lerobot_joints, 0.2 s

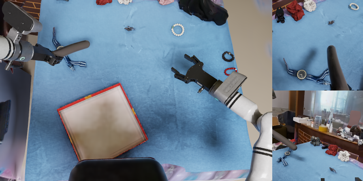R joints -2 96 -74 -85 -77 -62 97, 415 -257 207, 71 61 -34, 69 -71 14, 64. L joints -43 -87 87 80 116 89 -166, 448 178 183, 31 -37 -88, -66 -75 8, 25. Camera 142 1 851, 26 -14 -96, -4 -99 13
{"right_j1.pos": -2.2, "right_j2.pos": 95.8, "right_j3.pos": -74.2, "right_j4.pos": -84.7, "right_j5.pos": -77.1, "right_j6.pos": -62.4, "right_j7.pos": 96.8, "right_grip.pos": 100, "left_j1.pos": -43.0, "left_j2.pos": -87.3, "left_j3.pos": 87.2, "left_j4.pos": 80.1, "left_j5.pos": 115.8, "left_j6.pos": 89.0, "left_j7.pos": -166.1, "left_grip.pos": 38}

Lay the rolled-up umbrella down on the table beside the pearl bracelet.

{"right_j1.pos": 5.1, "right_j2.pos": 92.4, "right_j3.pos": -76.1, "right_j4.pos": -77.7, "right_j5.pos": -76.1, "right_j6.pos": -68.2, "right_j7.pos": 92.5, "right_grip.pos": 99, "left_j1.pos": -37.2, "left_j2.pos": -89.4, "left_j3.pos": 85.9, "left_j4.pos": 84.4, "left_j5.pos": 112.3, "left_j6.pos": 85.5, "left_j7.pos": -157.5, "left_grip.pos": 0}
